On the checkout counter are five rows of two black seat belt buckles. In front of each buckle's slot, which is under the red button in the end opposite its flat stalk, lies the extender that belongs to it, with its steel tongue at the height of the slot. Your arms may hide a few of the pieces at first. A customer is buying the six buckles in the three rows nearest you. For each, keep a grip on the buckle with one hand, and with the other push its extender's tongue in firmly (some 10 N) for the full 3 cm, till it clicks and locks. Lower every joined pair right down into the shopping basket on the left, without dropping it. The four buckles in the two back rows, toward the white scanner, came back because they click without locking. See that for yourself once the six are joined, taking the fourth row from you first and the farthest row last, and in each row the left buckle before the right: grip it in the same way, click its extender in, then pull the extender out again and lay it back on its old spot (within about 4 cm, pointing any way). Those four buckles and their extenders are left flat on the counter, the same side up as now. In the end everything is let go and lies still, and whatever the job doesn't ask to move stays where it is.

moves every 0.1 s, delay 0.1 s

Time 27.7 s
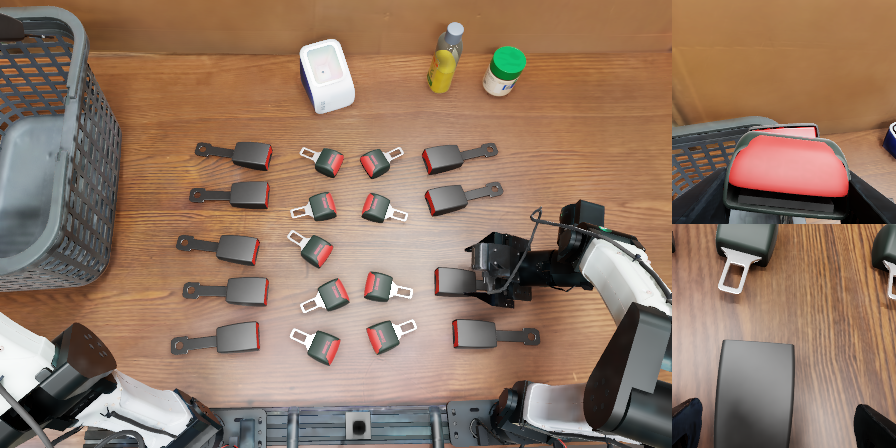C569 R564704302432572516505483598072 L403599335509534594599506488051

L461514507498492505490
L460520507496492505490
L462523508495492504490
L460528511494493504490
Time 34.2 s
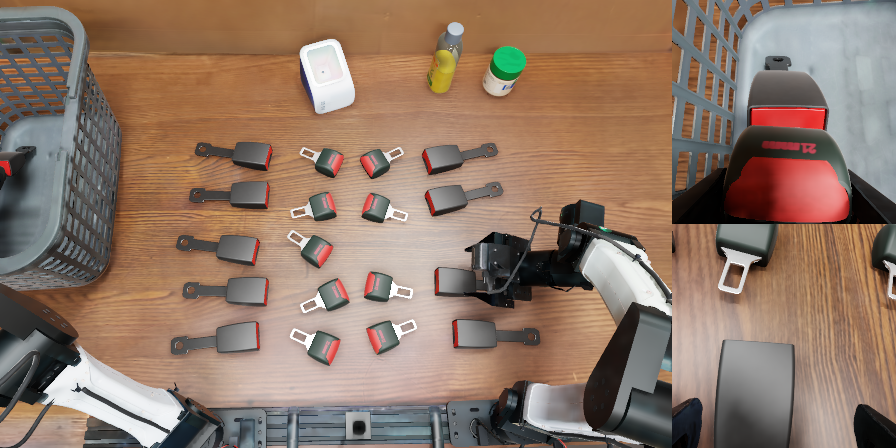C569 R564704302432572516505483598072 L362680332489578561599511504051

L508565483479500495490
L509574481476499494490
L510571483478499493490
L511582479474499492490
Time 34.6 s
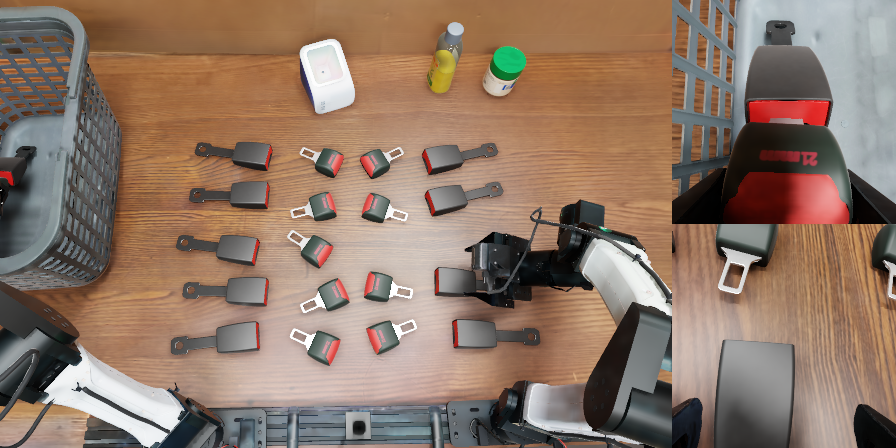C569 R564704302432572516505483598072 L362684329486583554599515504051

L511579481476499491490
L511575483479499491490
L512569487482500491490
L513570488481500491490
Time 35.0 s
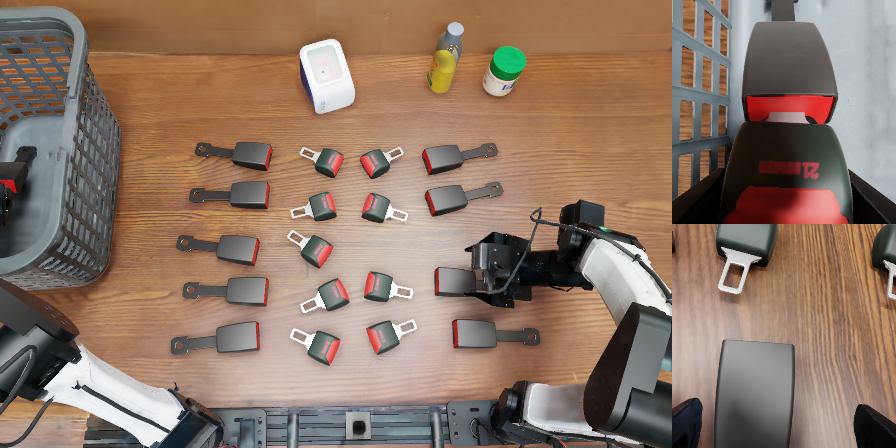C569 R564704302432572516505483598072 L361688326484587547599516504051

L508574487477498493490
L508574487477498492490
L508570489479498492490
L504567492479497494490
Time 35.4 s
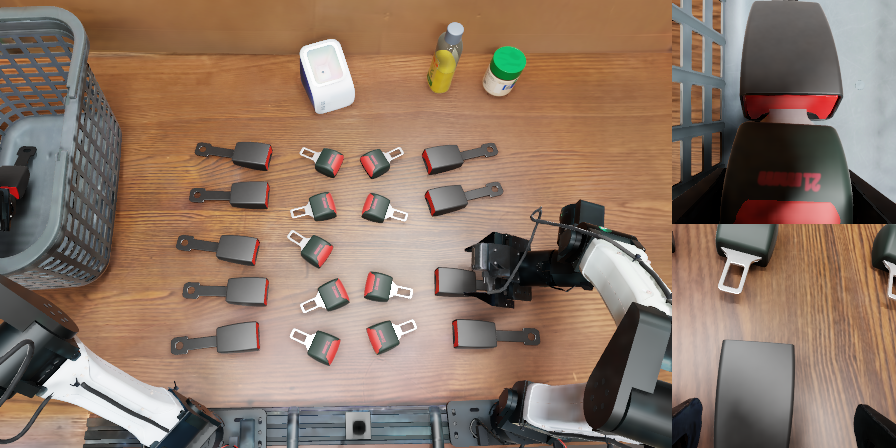C569 R564704302432572516505483598072 L361692324483590539599516505051

L505568493477497494490
L505571493477496494490
L506571494478497494490
L506568496480497493490
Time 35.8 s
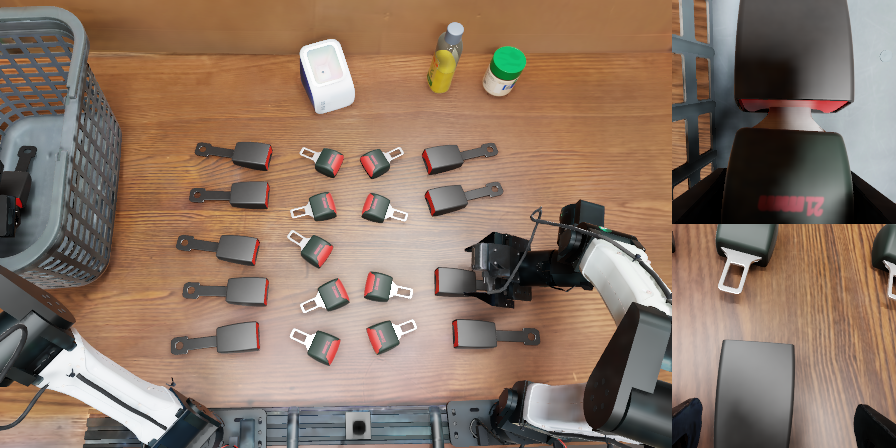C569 R564704302432572516505483598072 L360699322482595527598516506051

L506563499483498493490
L506559500485499494490
L507557500486499494490
L510556497486499494490
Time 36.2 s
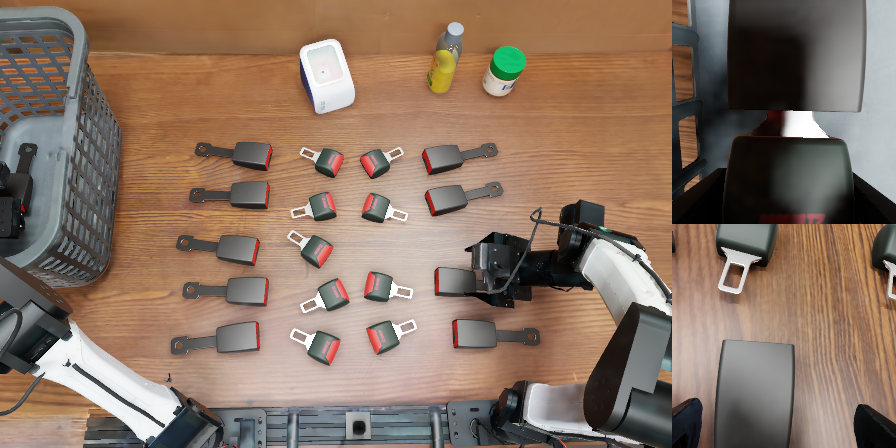C569 R564704302432572516505483598072 L358704322483596521599515507051

L512557495486499493490
L513557494486499493490
L514556494486499493490
L513552494487500493490
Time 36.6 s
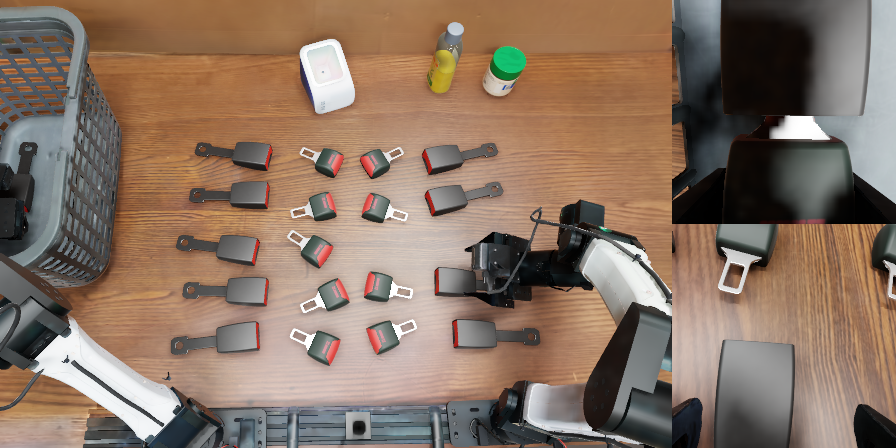C569 R564704302432572516505483598072 L358707322485597518599514507051

L513548495488500494490
L513547495488500494490
L513547495488500494490
L512547495488500494490
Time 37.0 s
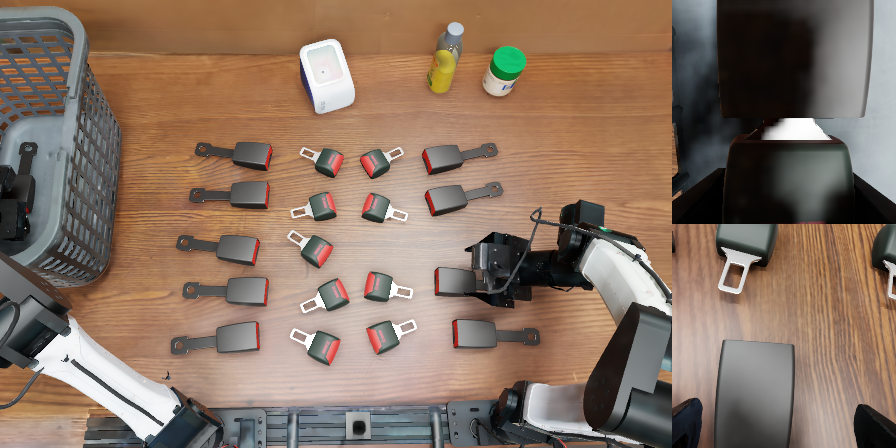C569 R564704302432572516505483598072 L358708322485597517599514507051

L511545495489500494490
L512541495491501494490
L513537495493501493490
L513535495493502493490
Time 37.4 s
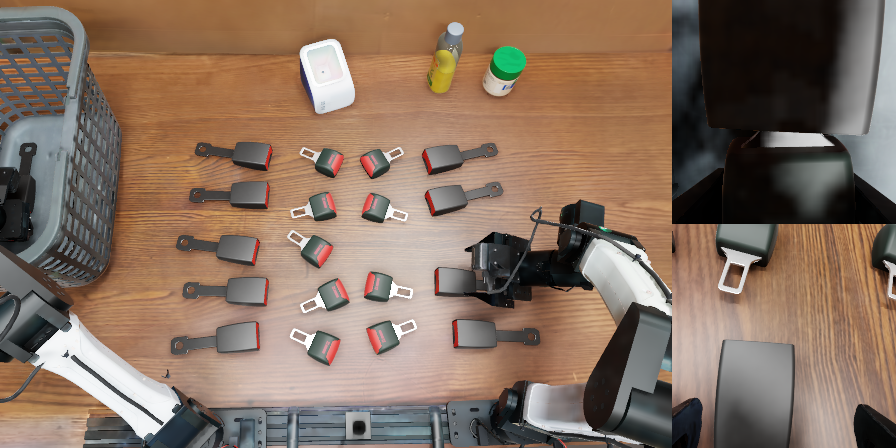C569 R564704302432572516505483598072 L358711322484598513598515508051

L513535495494502493490
L507523495495501496514
L501511494497500498510
L496499493498499501507
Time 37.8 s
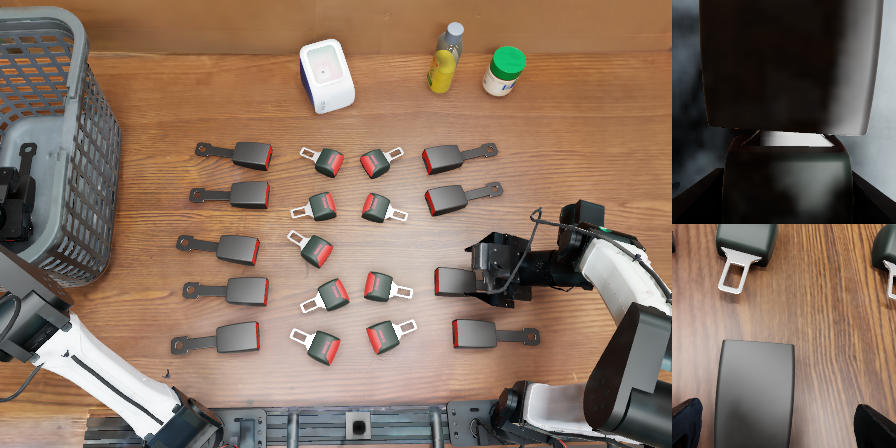C569 R564704302432572516505483598072 L358711322483598512598516508056

L491489491500497503500
L489489488500497503500
L489490488500497503500
L489479489502497504500
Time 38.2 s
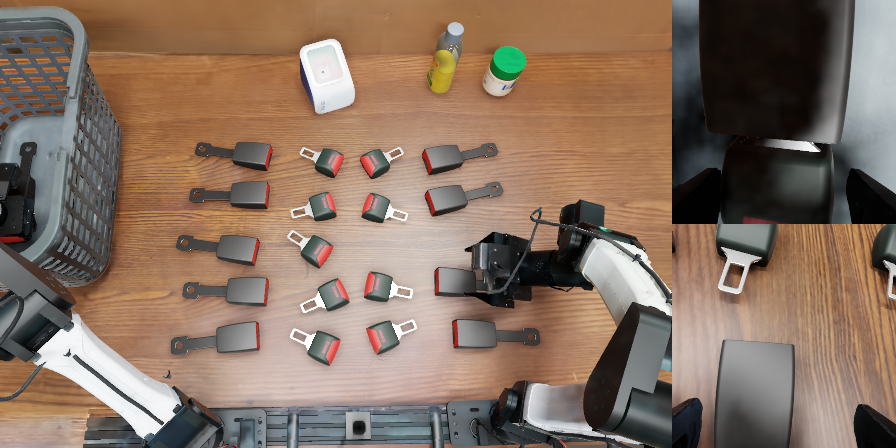C569 R564704302432572516505483598072 L359709323482597514598517507061

L488469490503497506500
L488466490504497507500
L495462491504500505500
L502463490503503502500
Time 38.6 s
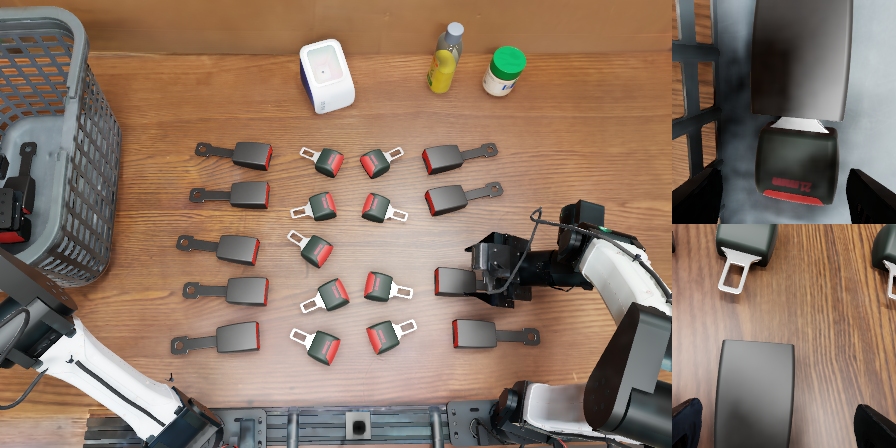C569 R564704302432572516505483598072 L358699324476595519597522509061

L508464490503505500500
L503474492503504500500
L508474490503506500500
L516474487503508498500
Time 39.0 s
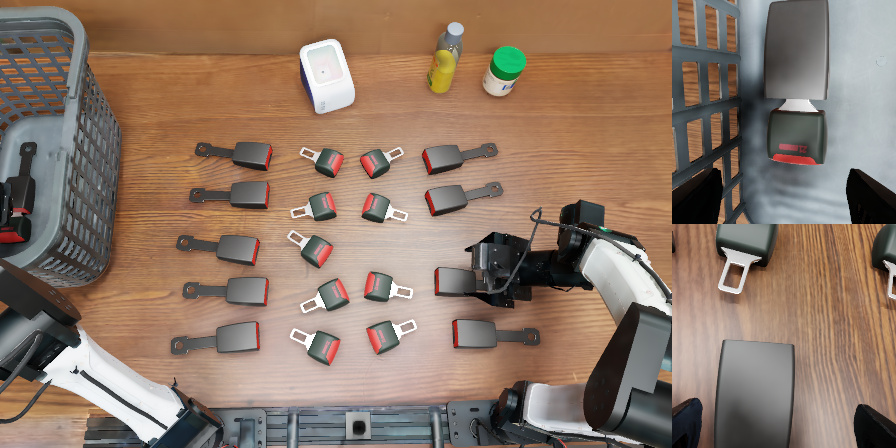C569 R564704302432572516505483598072 L360688323476594524597523505061

L523471483503510497500
L518482484501508497500
L514483487502508498500
L513484489502508498500
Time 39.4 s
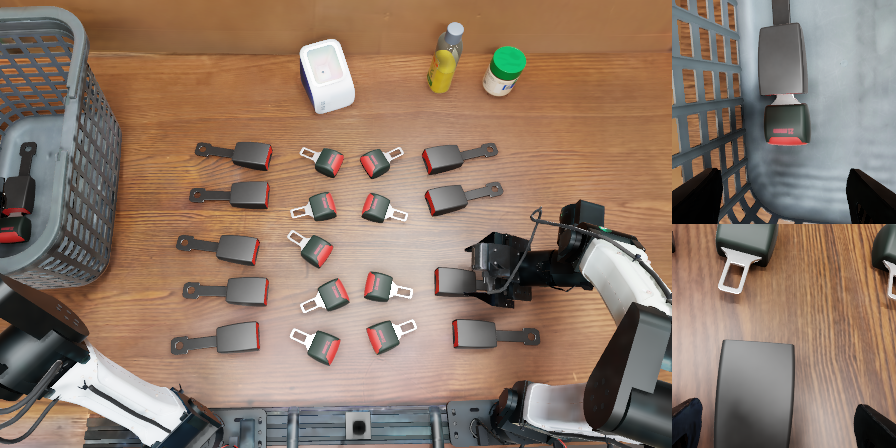C569 R564704302432572516505483598072 L366675322477592532597524498061

L514477490503508498500
L509479490503506499500
L510474491504507500500
L514472489504509500500
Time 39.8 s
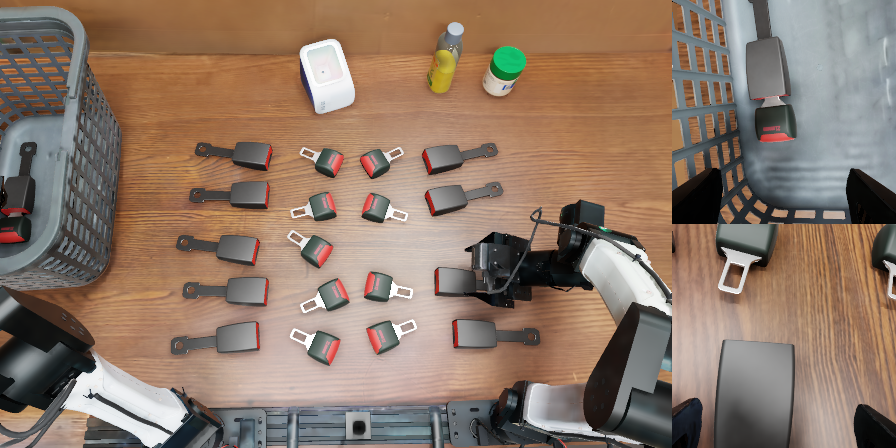C569 R564704302432572516505483598072 L371668321481591537597523491061

L518467488505511499500
L512472490505509500500
L513472491506509500500
L516474490505510499500
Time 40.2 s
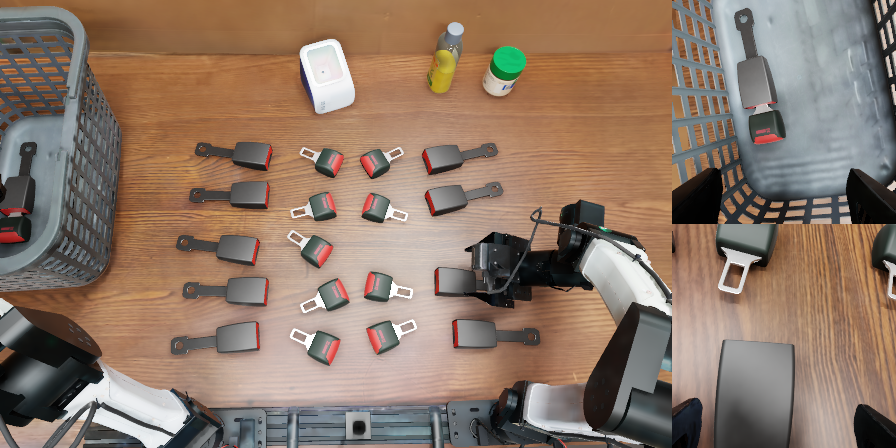C569 R564704302432572516505483598072 L378657319486589544595524482061

L519470489505511499500
L513475492505508500500
L515475492505509500500
L520477491505510498500
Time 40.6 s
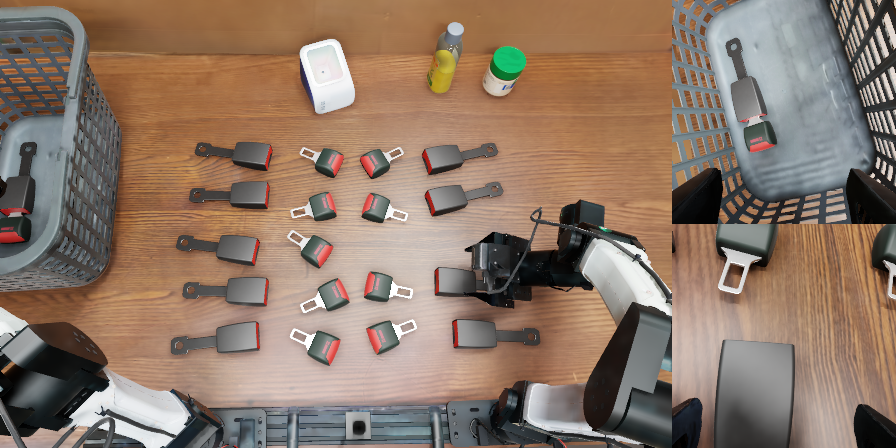C569 R564704302432572516505483598072 L385647317491586550593525474061

L525475491505511498500
L519480494505509499500
L524489494504510498500
L531500493502511496500
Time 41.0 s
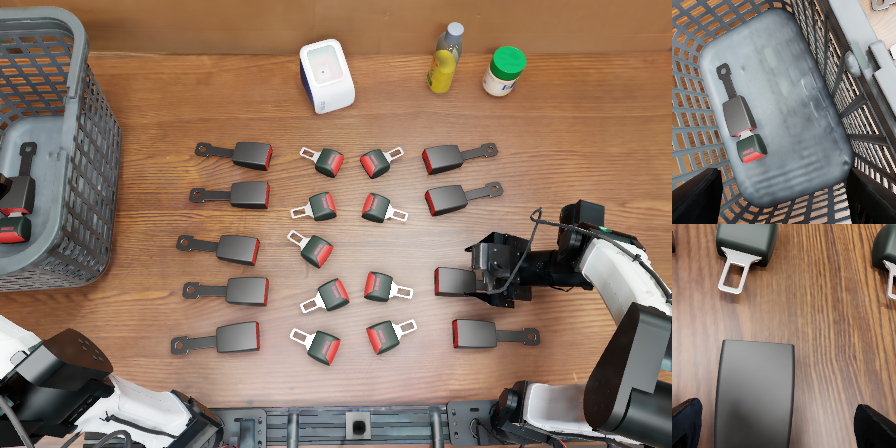C569 R564704302432572516505483598072 L393639316497583555591526466061

L539508492500512494500
L541513492500514493500
L541516493500514494500
L540518494500515494500
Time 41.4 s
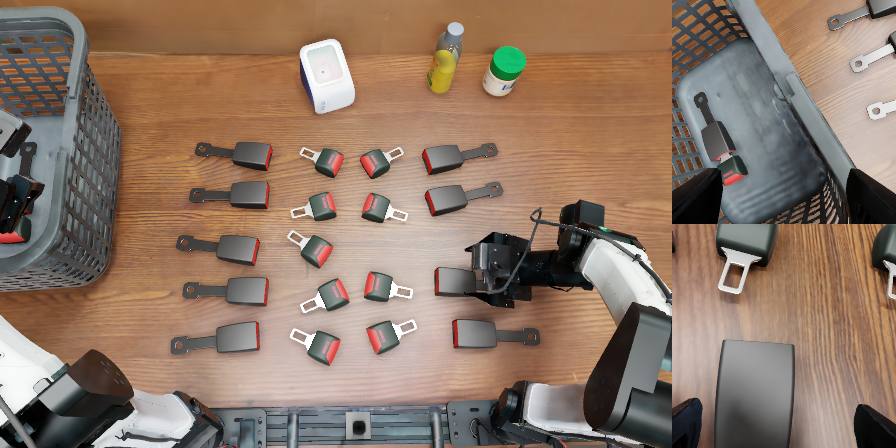C569 R564704302432572516505483598072 L406638314507581558586525455061

L528515496500511496500
L526518496500511495500
L529524495499511495500
L536528494498513494500
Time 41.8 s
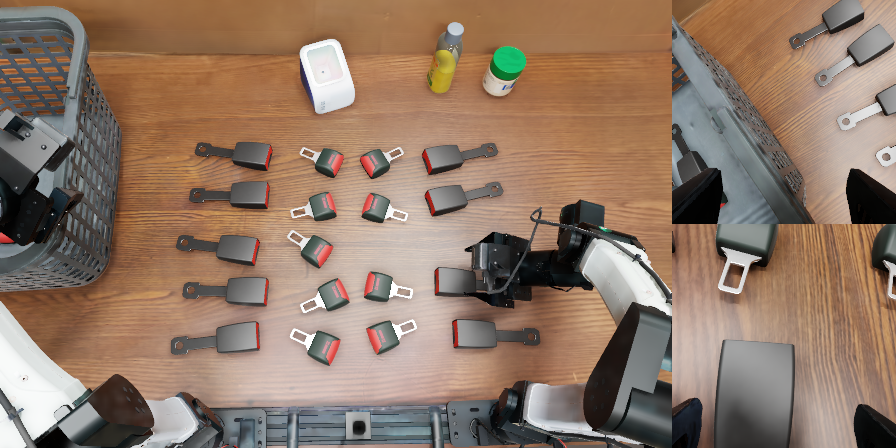C569 R564704302432572516505483598072 L418640313517580558579524444061

L527522495498510495500
L526523495498510495508
L528527495499511495508
L534531493498513494500
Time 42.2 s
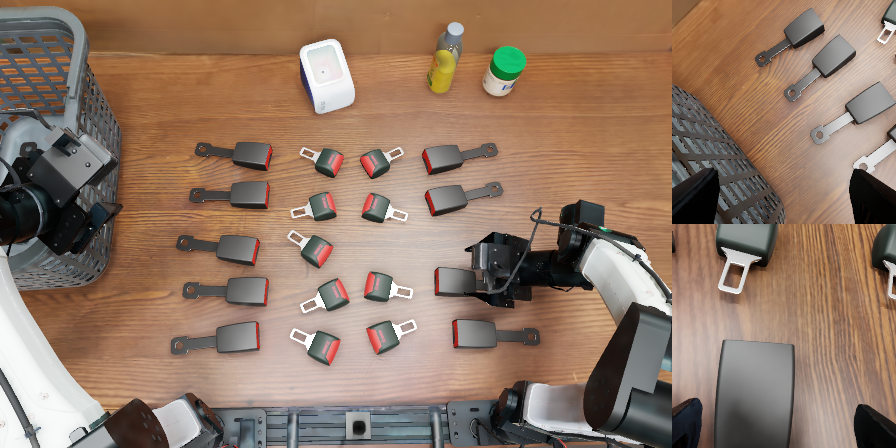C569 R564704302432572516505483598072 L429645312526579556572523434065

L525525494498509495500
L526525494498509495500
L529528494498510495500
L535531493497512494500
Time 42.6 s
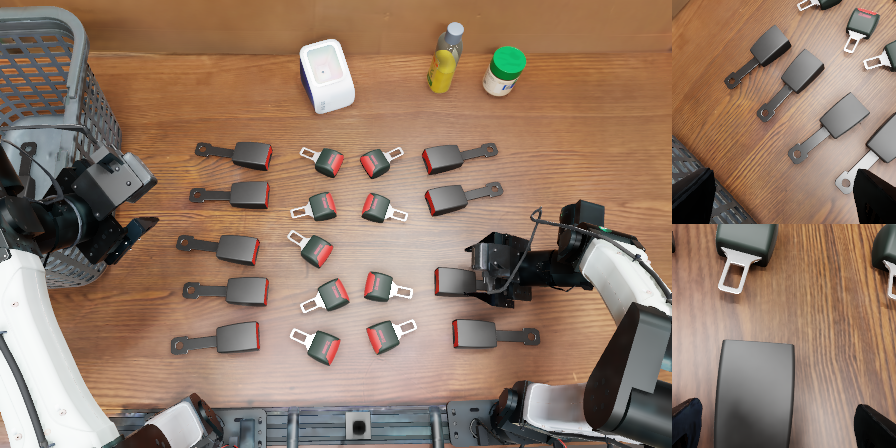C569 R564704302432572516505483598072 L440650310535577553563522426067

L525526494496509495500
L525526494496508494500
L528528494497509494500
L535531492496510494500
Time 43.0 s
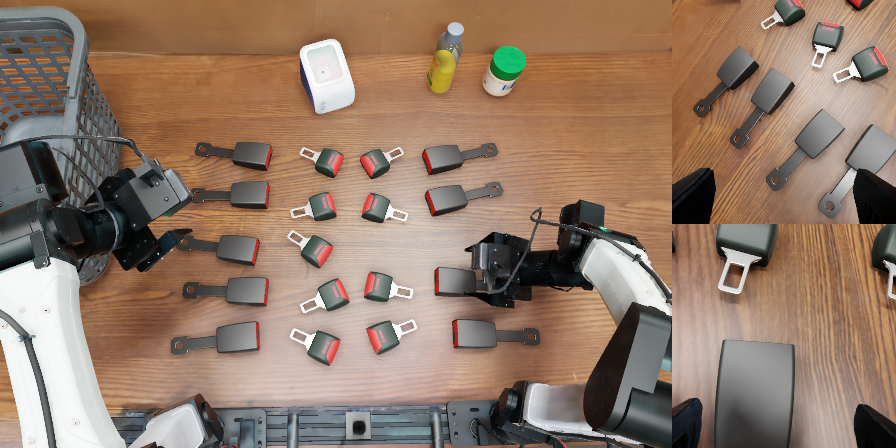C569 R564704302432572516505483598072 L450656310543576548554521419067

L526526492496507494500
L526526492495507494500
L529528493495508494500
L535532492495510494500
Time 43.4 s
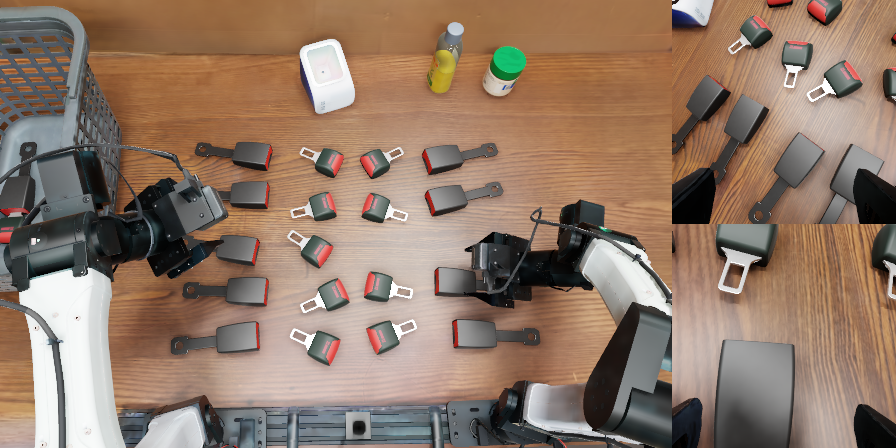C569 R564704302432572516505483598072 L461661308551574544543522412067

L525527492494506495500
L525528491493506495500
L527529492493507495500
L533534491492509495500
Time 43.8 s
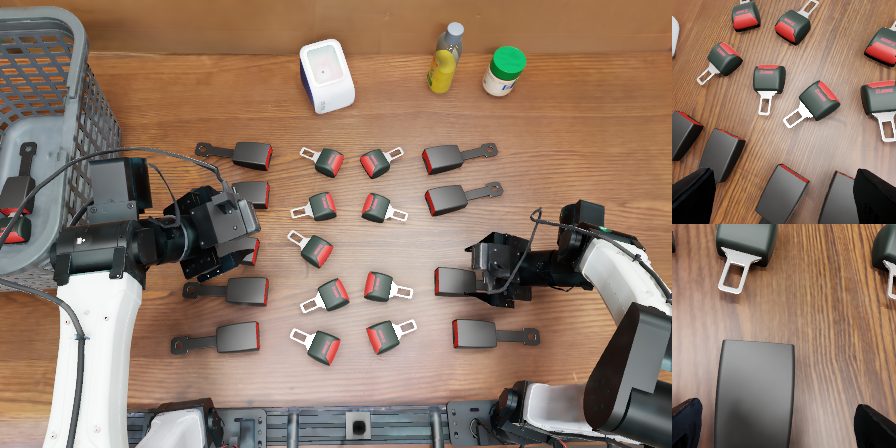C569 R564704302432572516505483598072 L472667307558572537532521408067

L523530492492506495500
L523532492491506496500
L527535492491507496500
L533540491490509496500
